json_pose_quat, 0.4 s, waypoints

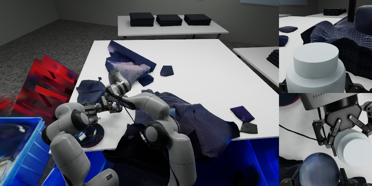R 628 224 209, 1 -2 -100, 98 17 1, 67. L 699 253 112, 47 -85 -25, -88 -48 -1, 83. Camera -61 8 1096, 69 5 -72, 9 -100 2
{"right": {"position": [0.628, 0.224, 0.209], "rotation": [0.009, 0.643, 0.766, -0.002], "gripper": 0.067}, "left": {"position": [0.699, 0.253, 0.112], "rotation": [0.310, 0.680, -0.404, 0.528], "gripper": 0.083}}

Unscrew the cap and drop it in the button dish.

{"right": {"position": [0.629, 0.227, 0.209], "rotation": [-0.001, 0.643, 0.766, 0.000], "gripper": 0.027}, "left": {"position": [0.754, 0.276, 0.085], "rotation": [0.307, 0.686, -0.401, 0.524], "gripper": 0.044}}
